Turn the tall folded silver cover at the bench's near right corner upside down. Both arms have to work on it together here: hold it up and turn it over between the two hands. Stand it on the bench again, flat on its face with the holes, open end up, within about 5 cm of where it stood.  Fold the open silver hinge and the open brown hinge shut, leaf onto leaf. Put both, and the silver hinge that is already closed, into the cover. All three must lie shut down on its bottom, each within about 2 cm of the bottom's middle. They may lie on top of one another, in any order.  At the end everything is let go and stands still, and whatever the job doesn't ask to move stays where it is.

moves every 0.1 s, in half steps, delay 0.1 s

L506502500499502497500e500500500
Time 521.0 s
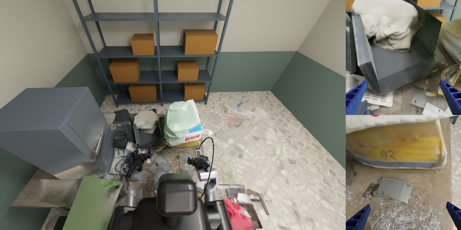C546 R548763379486560579598499519104e562758275 L437763397509527596600497491103e433759267

L524510497497504491500e501500498
L551520494494510479500e503500497
L578526488491516470500e504500495
L593532480487518462500e504502493
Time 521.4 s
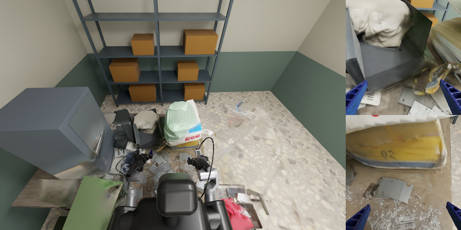C546 R548763379486560579598499519104e562758275 L446766396520528594597483485103e434759267

L611534471483520455500e506502494
L621532464481522449500e507502492
L628526456478524444500e507502492
L629518448475524441500e507502492
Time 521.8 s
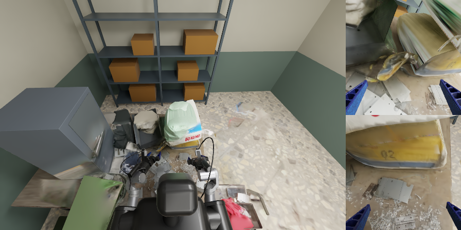C546 R548763379486560579598499519104e562758275 L470770389545527585581446475103e435759266

L624510442471524440500e507502492
L619500438471524442500e509502492
L609492439470522444500e507502492
L596486439471520446500e507500492
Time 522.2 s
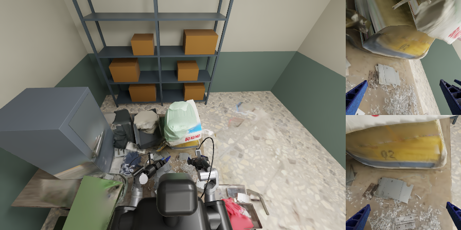C546 R548763379486560579598499519104e562758275 L495769378568518571545413479103e436759264

L582482443472518451500e508500490
L568480447473516455500e507500492
L555480455475514460500e504500493
L541484465479512468500e504500495
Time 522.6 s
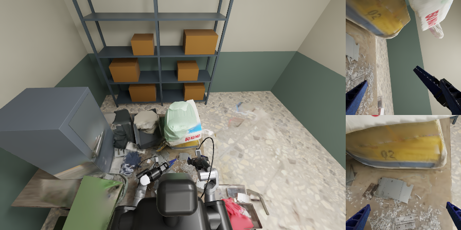C546 R548763379486560579598499519104e562758275 L509764367580505560511401493103e437760263

L530488474485508476500e503500497
L518492485492504487500e503500497
L507500492496502494500e503500499
hold
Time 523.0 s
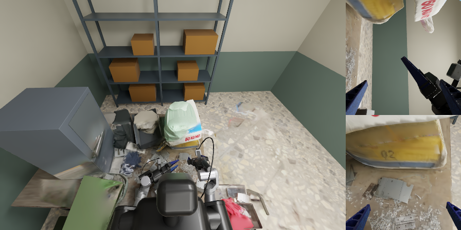C546 R548763379486560579598499519104e562758275 L513762364582500557500400500103e438760262

hold
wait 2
R506506483495490496486
R512512464492480493486
R531524432485464487492e607476470
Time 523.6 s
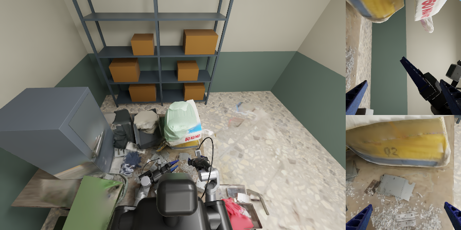C546 R549764375481562576596498526091e569756273 L513763364582500557500400500103e438760262

R538534409478452482500e631460461
R554540394474444477500
R550540386471438478500
R556542388471442478500
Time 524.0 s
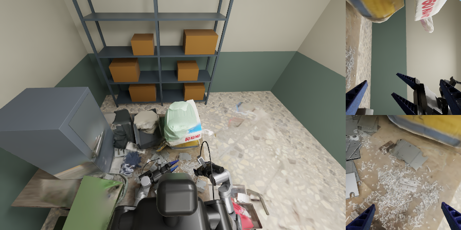C546 R554771357464575555579494560090e588749267 L513763364582500557500400500103e438760262

R550540392473444479500e594424464
R540532410478454482500e583422471
R533530425482462486500
R519522447486472491500
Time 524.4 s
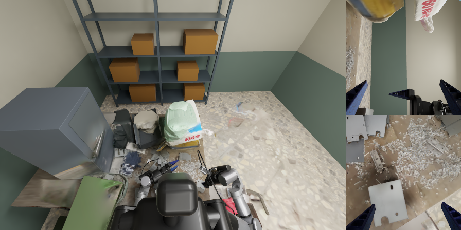C546 R564778335460588524547497588090e605735261 L513763364582500557500400500103e438760262

R514514463490482492500e534456492
R506506481495492496500e527464494
R503504491
hold
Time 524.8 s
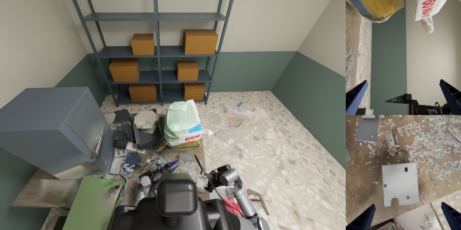C546 R566780330462591517540500592090e609730261 L513763364582500557500400500103e438760262

hold
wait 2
R491514497496498488500
R482526496490494473500
R478544495485492463500e514478591
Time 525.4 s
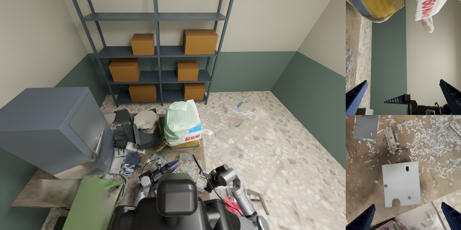C546 R565782330467593514540500592090e609729264 L513763364582500557500400500103e438760262

R480560496483492461500e502482604
R491568495486492466500
R497568495488496473500
R499556496492500480500
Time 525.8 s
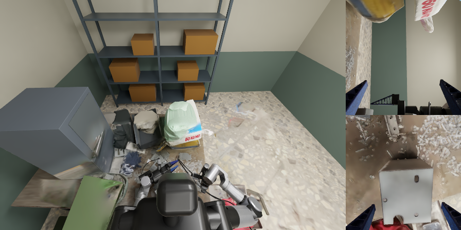C546 R562794329491600504537499593090e608728281 L513763364582500557500400500103e438760262

R501540498492500485500e493490542
R502520501496500492460e504480533
R505504504499498496460
R502500501500500500473
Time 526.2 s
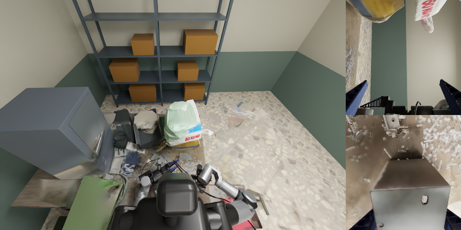C546 R562801329500600500537500593064e606729287 L513763364582500557500400500103e438760262

R502500501500500500487
R502500501500500500487
R501500503501500498487
hold
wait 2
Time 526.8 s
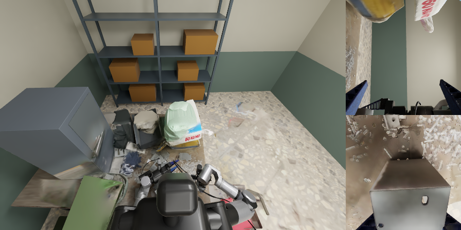C546 R562801329500600500537500593064e606728288 L513763364582500557500400500103e438760262

hold
R502476501500502500490
R502450501500506500490
R491424514502510501490e513458538
R484414524502514501490e507450555
R465418554503522499490
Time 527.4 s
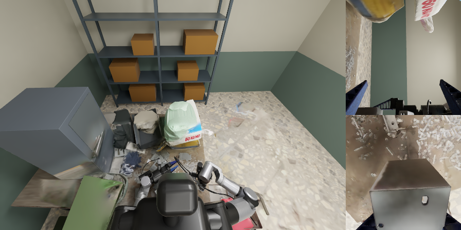C546 R561788330500600499544501590064e605724295 L513763364582500557500400500103e438760262

R445428577502530501490
R429434594501532503490
R430436597500534500490e437438608
R428436596501536498490e430434597
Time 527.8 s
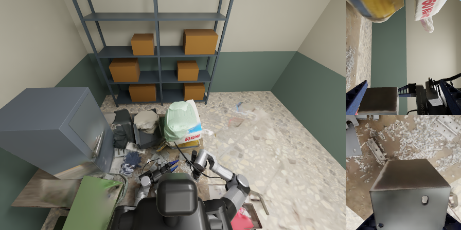C546 R548775347499600499565501576064e595717313 L513763364582500557500400500103e438760262

R430438597503536499490
R437448576502528501490
R443458557500524500490
R446472522498516499490e453460533
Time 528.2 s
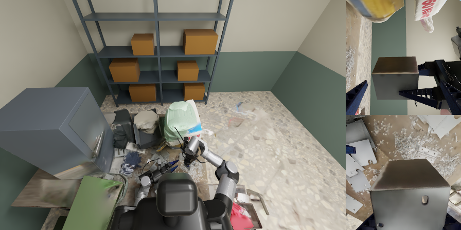C546 R535764364500600500580500560064e582707327 L513763364582500557500400500103e438760262

R448482498500508500490e468466521
R451494482
R449498470
R456498468
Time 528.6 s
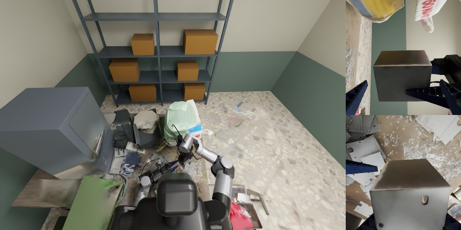C546 R525762361500600501583500556064e576702331 L513763364582500557500400500103e438760262

R465498474e489472509
R482498486e496470507
R496498499
hold
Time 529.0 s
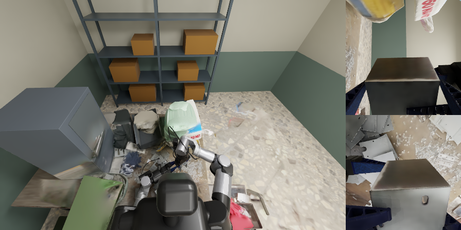C546 R521762358500600500582500557064e574700332 L513763364582500557500400500103e438760262

hold
hold
R498498499500500500514 L500500500500500500472
L500500500500500500472
R501500498500500500496 L500500500500500500483
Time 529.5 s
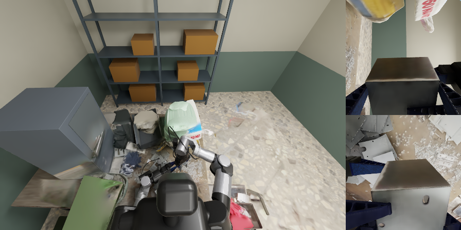C546 R520762358500600501582500557075e574700332 L513763364582500557500400500090e438760262

R501500498498500499488 L499498502502500501486
R501500498498500499492 L499498502502500501486
L500498500500500500486
hold
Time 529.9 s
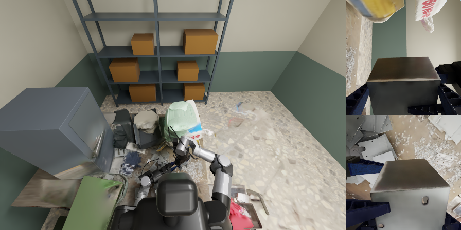C546 R521762358500600500583500556065e573700332 L513763363582500557500400500090e438760262

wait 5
Le500500500
L502500501496500499490e500500500
L502500501493500496490e500500500
L503500499490500492490e501500498
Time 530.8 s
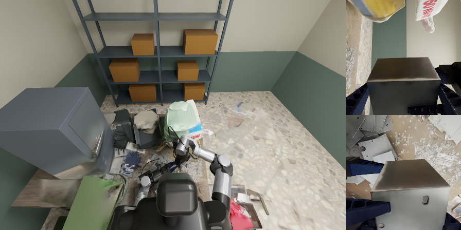C546 R521762358500600500583500556065e573700332 L513763363582501557499400502090e438760262

L503500497484500491490e501500496
L503498497481498487490e499500496
L503498497482498486490e500500494
L506496496478500484490e502500494
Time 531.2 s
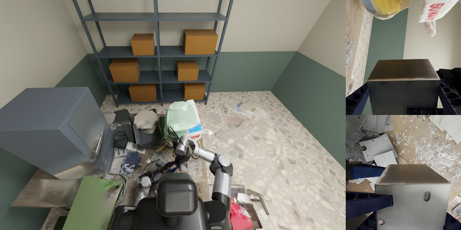C546 R520762358500600500582500557065e573700332 L513764363582502557492401515090e438760261

L506496496473500480490e502500494
L506496496473498480490e503500492
L506496496469498479490e503500491
L504494495468496477490e503500492
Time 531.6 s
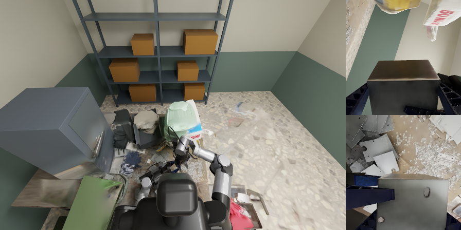C546 R520762358500600500582500557066e573700332 L515764361582503557479409536090e438760260

R502502501500500500507 L504494495466496476490e501500490
R503504499 L503494497465496474490e503500492
R503504499 L503494499465496474490e502500494
R503504497 L503496497461496472490e503500492
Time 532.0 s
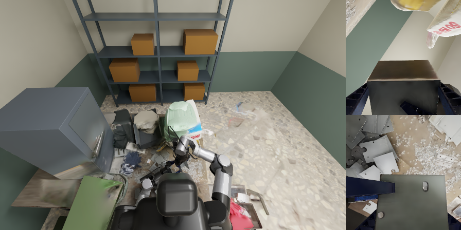C546 R520762358500600501582500557065e573700332 L516764360582504557463427557090e438760258

R503502497 L504496495459498472490e503500492
R501502496 L506498494459498472490e503500492
R501502498 L506498496457496471490e503500491
L506498494457496471490e503500491
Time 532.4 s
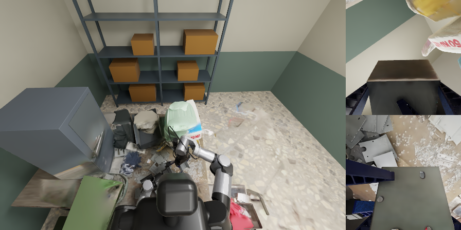C546 R521762358500600501582500557065e574700332 L517764358582505557450458575090e438759256

L507496492458498469490e503500491
L507496492458498469490e503500491
L509496490456498468490e503500491
L510498489456498468490e503500491
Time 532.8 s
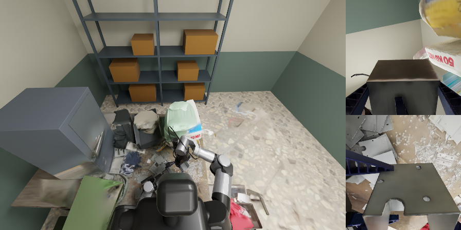C546 R521762358500600500582500557064e574700332 L518764357582505557443496582090e438759254

L510498489456498468490e503498491
L513498487456500468490e503498491
L513496487458500467490e503498491
L513496485458500467490e504498489
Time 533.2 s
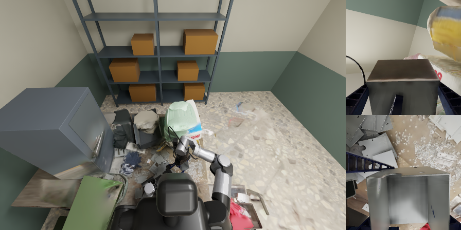C546 R521762357500600500582500557064e574700332 L519764356582505557445536575090e439759252

L513496485458500469490e504498489
L513496485459500470490e504498489
R499498504 L513496485461500470490e503498491
L513498485461500470490e503498491
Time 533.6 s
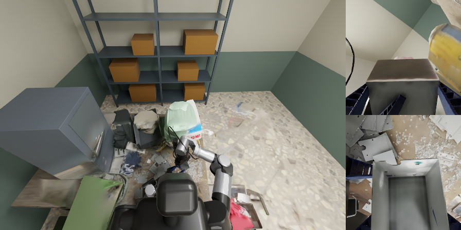C546 R521762357500600500582500557065e574700332 L520764354582504557456568559090e439759250

L511498485461500470490e503498491
L511498487463500473490e503498491
L510500489466500474490e503498492
L508500490468500475490e503498492
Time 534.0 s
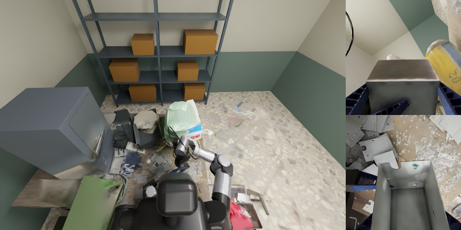C546 R521762358500600500582500557066e574700332 L522763352582502557471588538090e439759248

L506502489468500477490e503498492
L505502491471500480490e503498492
L505504491473500480490e503498492
L504504493477500482490e501498492
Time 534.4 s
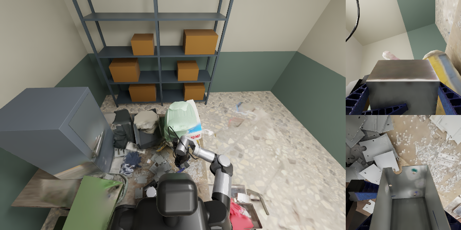C546 R521762358500600500582500557065e574700332 L523762350583501556487598518090e440758247

L503504492478498484490e500498494
L502506494479498487490e500498494
L502506494484500491490e500498494
L502508494488500492490e501500496
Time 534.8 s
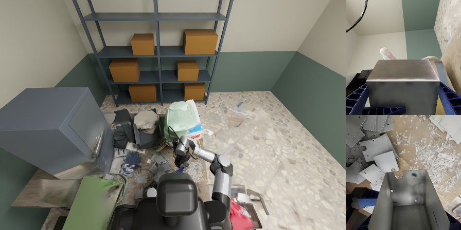C546 R521762358500600500582500557065e574700332 L523761350582499557497600505090e440758246

L500508494491500495490e499500496
L499510496492500497490e499500496
L499510497e501500498
L499510497
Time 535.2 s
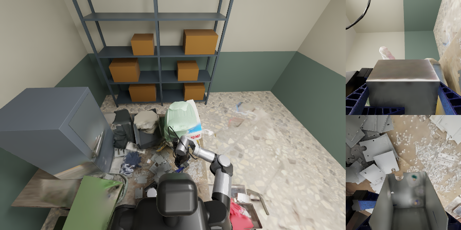C546 R521762358500600500582500557065e574700332 L523761349582499557500600501090e440758246

L499510497
L499510497
L499510497
L499510497
L499510497
L499510497
L499510497
R500500500500500500490 L499510497498500499514
L499510497498500499514
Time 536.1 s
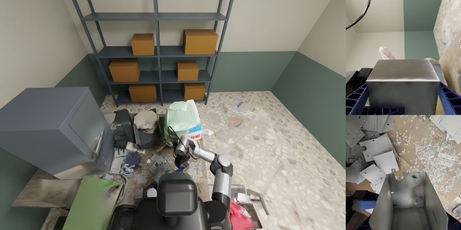C546 R521762358500600500582500557064e574700332 L523762349582499557501600501092e440758246

R500500500500500500486 L501508498497500501511
R501502498500500500486
R501502498500500500486
R499502497
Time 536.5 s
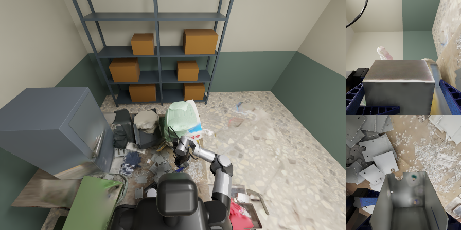C546 R521762358500600500582500557064e574700332 L523763349582500557500600500103e440758246

hold
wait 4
R519500513
R537502527
R558502536
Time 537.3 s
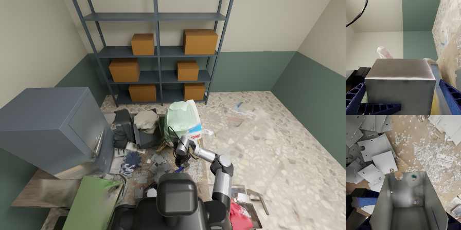C546 R524762360500600500582500558064e576699331 L523763349582500557500600500103e440758246

R562504535e537468489
R565516509e551468481
R563526483
R561542442498502499490
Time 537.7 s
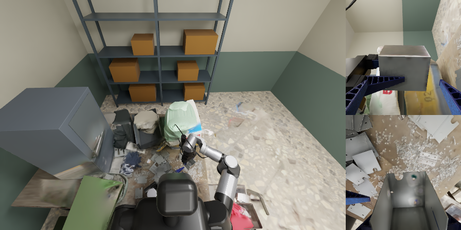C546 R535764363499600501582500557064e584696328 L523763349582500557500600500103e440758246

R562552420
R565558406
R565558406498500499490e574498436
R565560406e566494433
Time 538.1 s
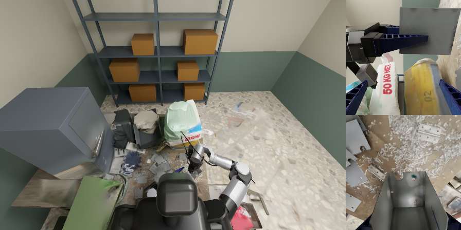C546 R549776345499600500583500555064e601697316 L523763349582500557500600500103e440758246

R564558409499502497490
R550558426
R536560442
R520562466
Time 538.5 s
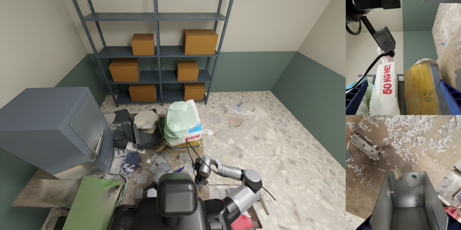C546 R560789331500600501584500554064e610698306 L523763349582500557500600500103e440758246

R510562482
R504550495
R503540497
R503522499
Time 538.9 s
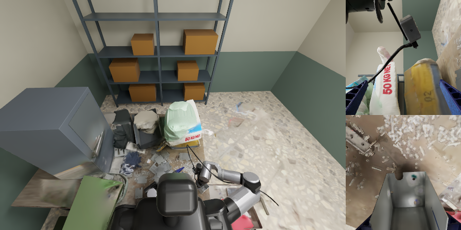C546 R561799329500600500584500554064e610702304 L523763349582500557500600500103e440758246

R501508498
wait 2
R504502501
R504504501500502500490
R502506501
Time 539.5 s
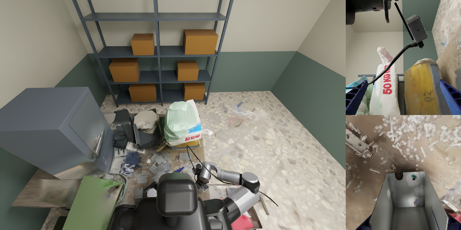C546 R561800329500600500584500554064e610703304 L523763349582500557500600500103e440758246

R502506501
R500506500
R500506500
R500508500
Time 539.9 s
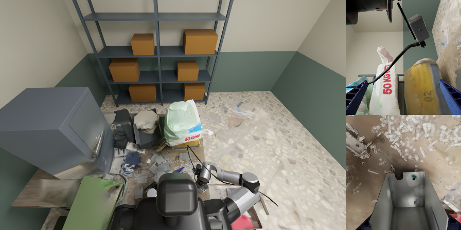C546 R561801329500600500584500554064e610704304 L523763349582500557500600500103e440758246

R500508500
R501506498
R501506498
R500506500
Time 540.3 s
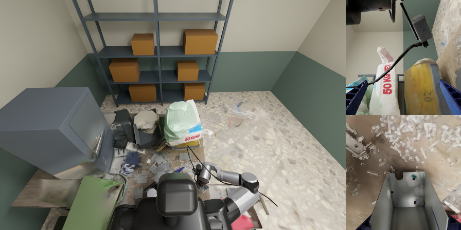C546 R561803329500600500584500554064e609704304 L523763349582500557500600500103e440758246

R500500500
R500500500
hold
hold
R500500500500500500518
